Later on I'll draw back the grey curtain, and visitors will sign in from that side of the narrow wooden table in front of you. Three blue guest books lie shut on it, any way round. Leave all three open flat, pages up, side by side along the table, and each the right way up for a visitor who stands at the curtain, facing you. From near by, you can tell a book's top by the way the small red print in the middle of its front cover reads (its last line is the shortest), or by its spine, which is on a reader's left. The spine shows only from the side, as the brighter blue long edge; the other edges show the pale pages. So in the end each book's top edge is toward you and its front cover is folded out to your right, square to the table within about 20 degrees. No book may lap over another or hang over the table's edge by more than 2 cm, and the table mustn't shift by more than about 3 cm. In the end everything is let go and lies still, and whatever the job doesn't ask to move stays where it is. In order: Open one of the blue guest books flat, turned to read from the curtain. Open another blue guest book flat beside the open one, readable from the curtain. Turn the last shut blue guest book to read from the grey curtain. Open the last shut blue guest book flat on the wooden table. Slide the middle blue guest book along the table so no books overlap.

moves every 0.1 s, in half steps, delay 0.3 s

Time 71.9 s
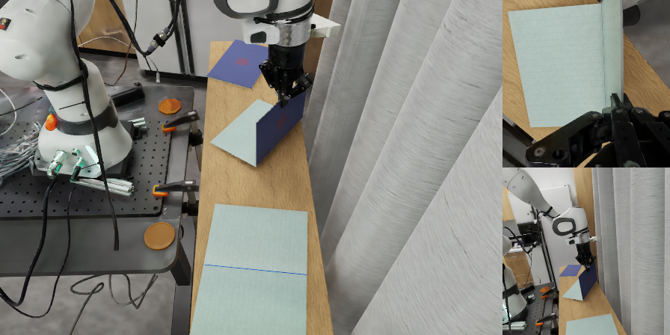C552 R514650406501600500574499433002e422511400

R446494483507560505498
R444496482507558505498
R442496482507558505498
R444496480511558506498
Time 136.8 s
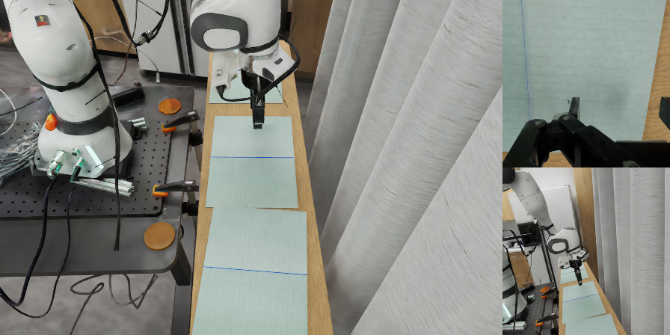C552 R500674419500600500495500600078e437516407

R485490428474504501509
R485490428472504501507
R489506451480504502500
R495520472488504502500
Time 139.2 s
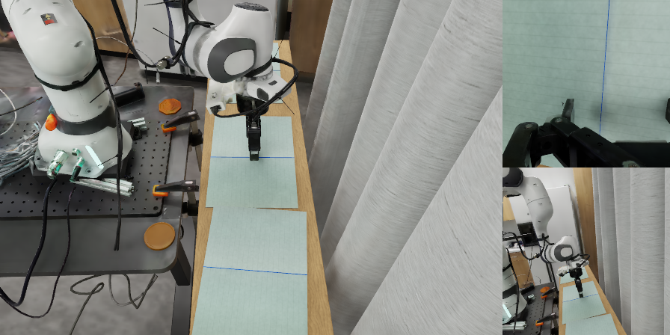C552 R498684399501597476496524597088e446521410

hold
hold
hold
hold
hold
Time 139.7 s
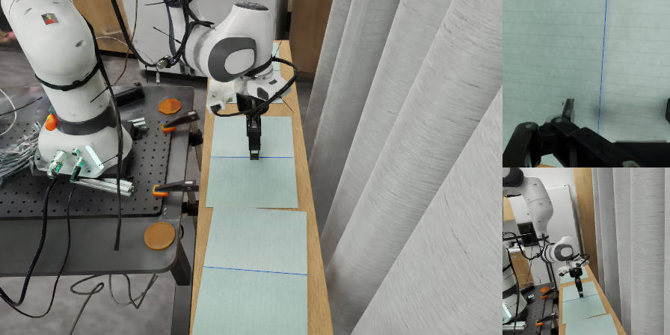C552 R499684399501597476497524597088e446521411

R501504504
R501504506
R501506514
R500508522
R499510529
R497512531
R494514525
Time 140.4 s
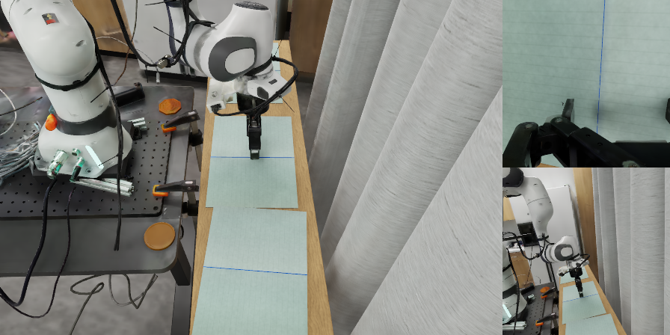C552 R499684400502597476497524597088e446521411

R492518524
R490520524
R491518528
R490518534
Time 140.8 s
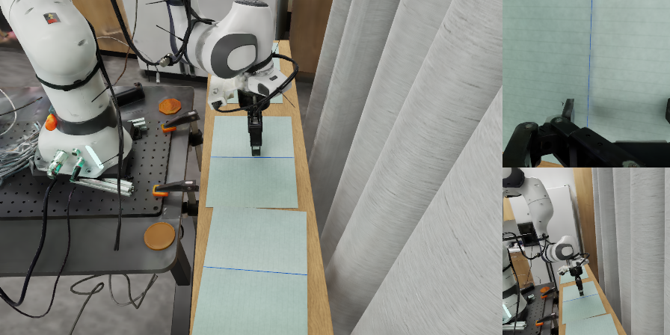C552 R500684403503597476497524597088e446522412

R489514539
R488514533
R486518525
R485518517
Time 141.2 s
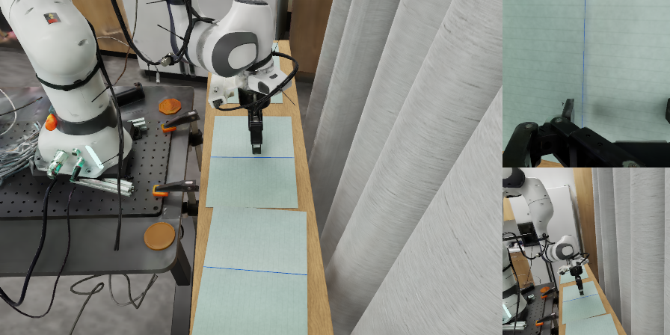C552 R500684405503597476497524597088e446522413

R484518513
R484516513
R484516513
R500500500500500500500
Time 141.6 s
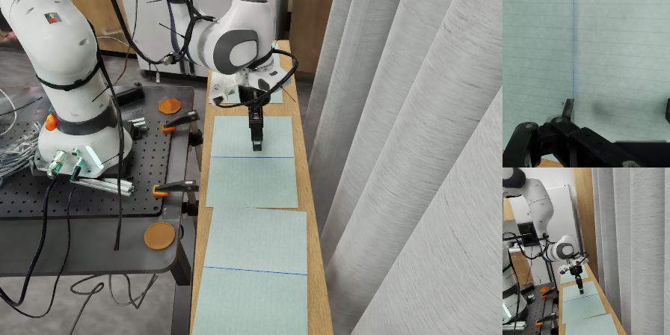C552 R500684407504597476497524597088e446522413

hold
R500498500
R498496498
hold
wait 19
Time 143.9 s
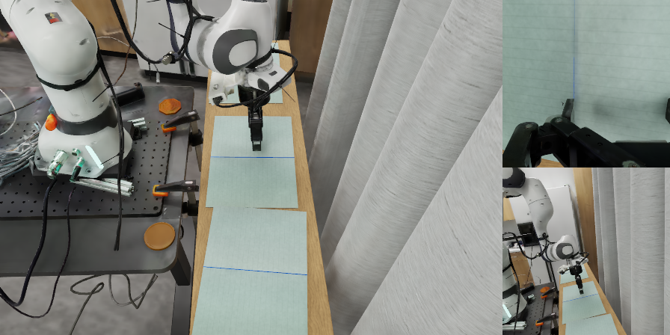C552 R500684406504597476497524597088e446522413

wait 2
R499488496
R499476492
R490460475
R483448462
R471452442
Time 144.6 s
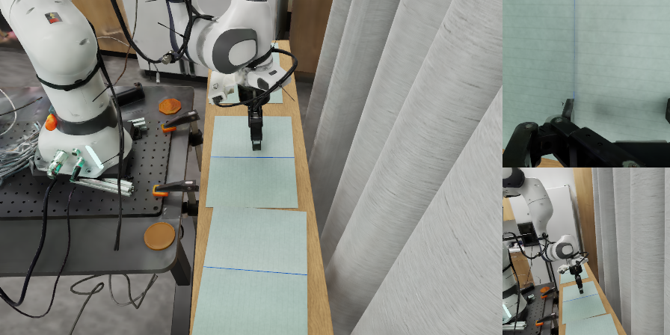C552 R500683406504597476497524597088e445521412

R463460431
R457472420505500503500
R454478415
R469486439
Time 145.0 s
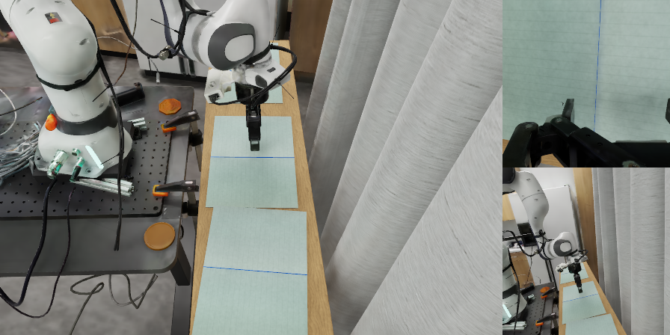C552 R498677400504597475497525597088e440517407

R471486440
R472488436
R478490445
R475490438504498501500
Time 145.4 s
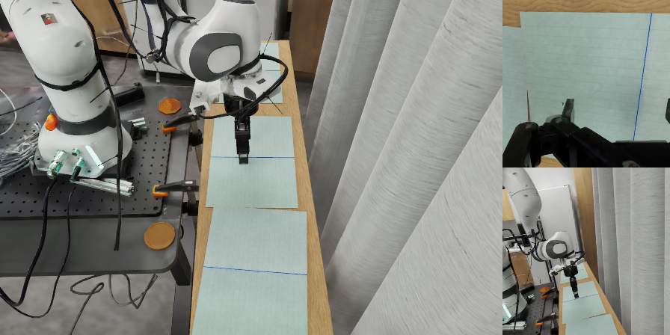C552 R492675388502597476497524597088e434515398

R474490432
R479492439
R475492431506500499500
R475492427506500499500
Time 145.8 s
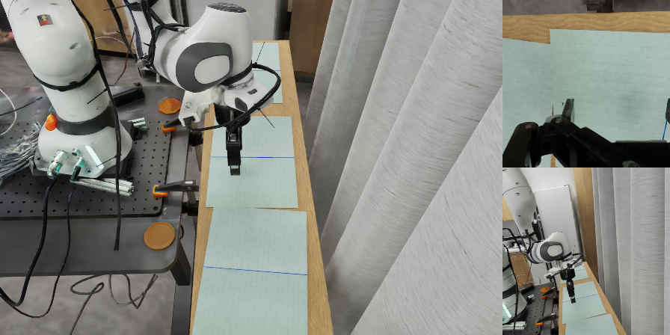C552 R487674379501597476497524597088e431513393

R478494435506498497500
R477494429506498497500
R474494425506498497500
R477494427
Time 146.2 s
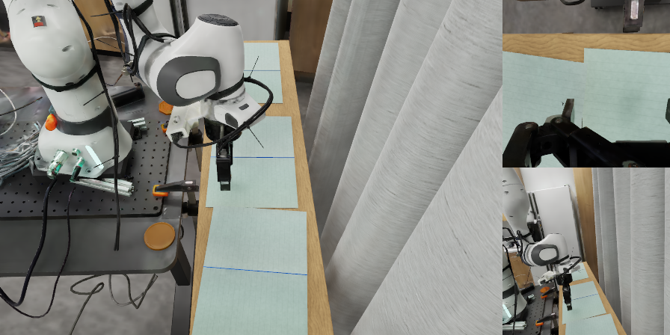C552 R482673368499597477497523597088e428513389

R476502423
R479506429
R480512433
R485514442
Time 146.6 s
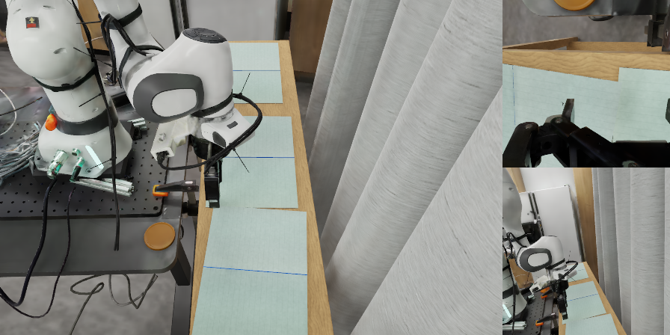C552 R477673358499598478497522598088e426513385

R489520449
R494522454
R497524458
R500522457
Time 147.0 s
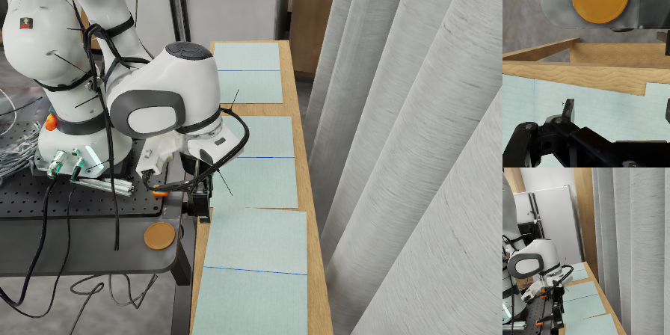C552 R474673350500598480497520598088e427513384

R503520459
R503518461
R505518462
R505518462
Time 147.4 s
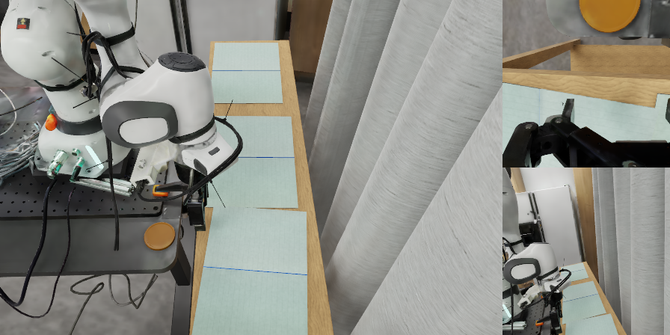C552 R471676347500598481497519598088e432515384

R508516466
R509514472
R512510477
R513508481
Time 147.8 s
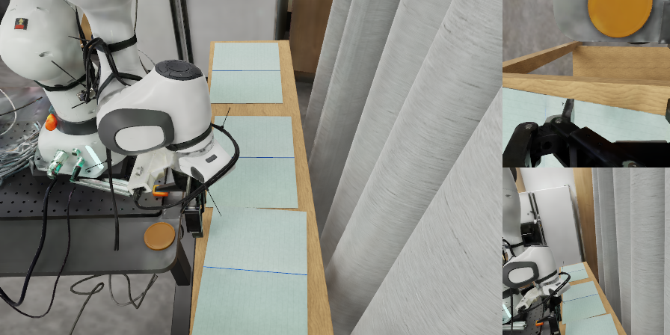C552 R470677344500598480497520598088e436516384

R513506481
R513506483
R509506484
R506506489
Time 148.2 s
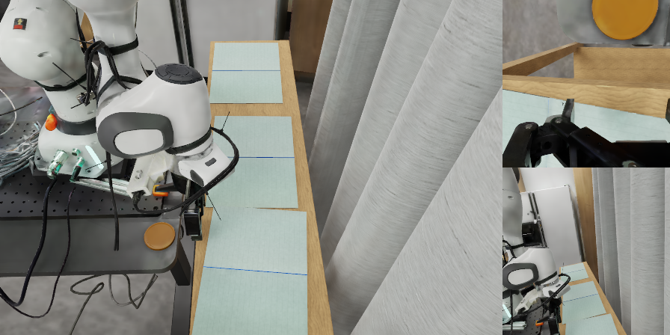C552 R470678343500598480496520598088e439517384

R503504493
hold
hold
hold
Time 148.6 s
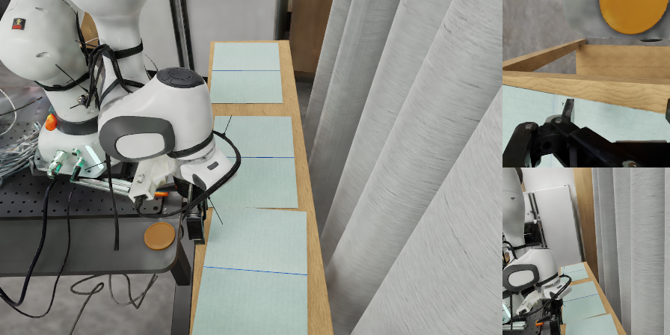C552 R471679341501598480496520598088e441518385

R500496502
R500496502
R501496504
R501496504
R501496504
R501496504
R499498504
R498498502
R496498503
R496500503
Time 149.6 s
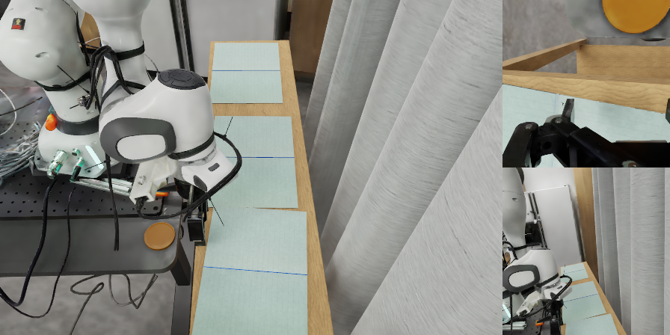C552 R472679341501598479496521598088e442519385

R494500503
R496500501
hold
hold
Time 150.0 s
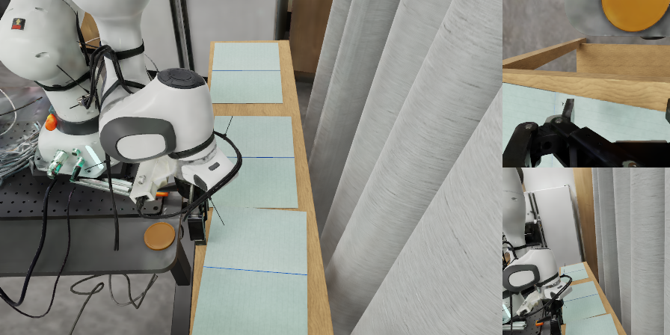C552 R472679341501598479496521598088e442518385

hold
R494506503
R493514505
R495520507
R499526506
R500526502
R502526500
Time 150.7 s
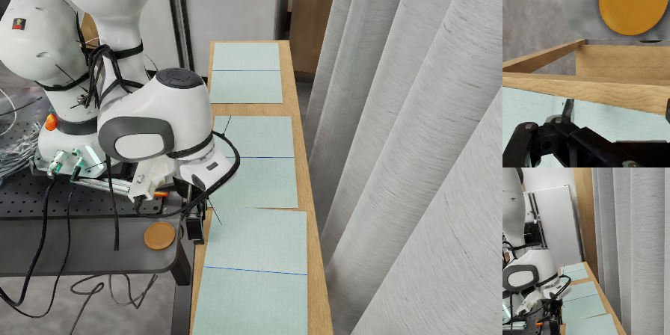C552 R471679342501598480497520598088e442519385

R506524497
R507522495
R509520492
R511518492
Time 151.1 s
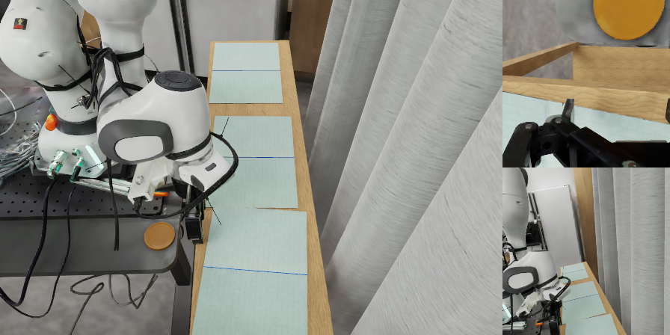C552 R470681343500598480495520598088e446520386

R513518494
R513518494
R513516496
R513516496
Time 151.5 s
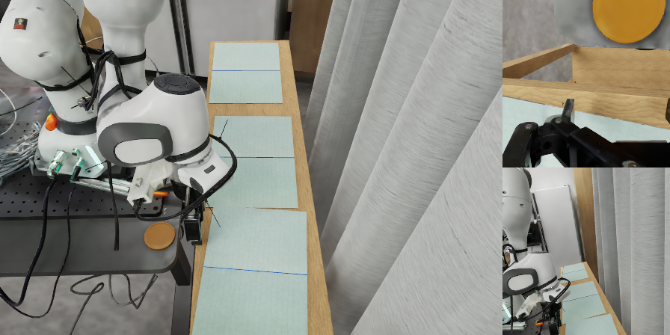C552 R469682343500598481495519598088e449522386

R514516498e546530520
R514514498e544528519
R511514496
R507512493
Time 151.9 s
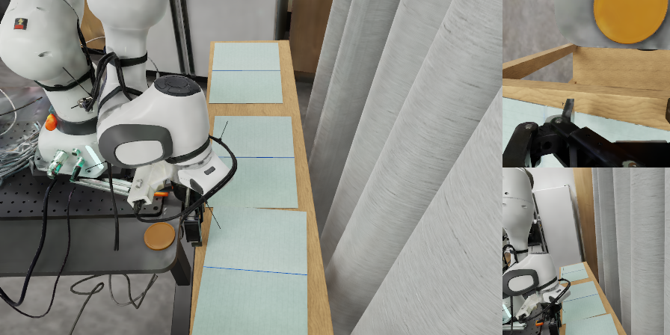C552 R469683342500598480495520598088e451523387

R501510494
R497504496
hold
hold
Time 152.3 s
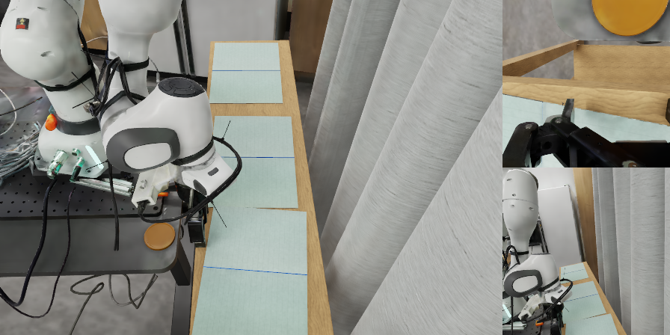C552 R471684342501598480496520598088e454525388

hold
hold
R497500505
R497498509
